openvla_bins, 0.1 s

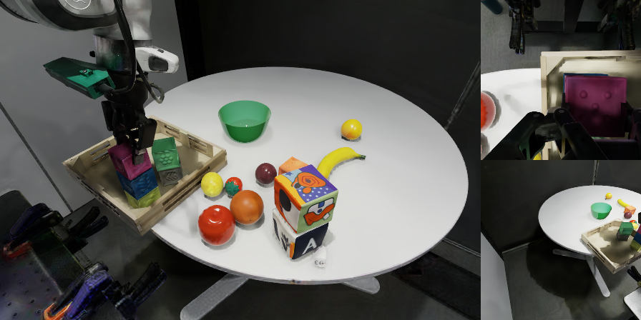R -220 -12 542, -14 87 47, -77 -40 49, 48. Camera 487, -3 -76 -65

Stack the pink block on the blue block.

128 128 128 128 128 128 242
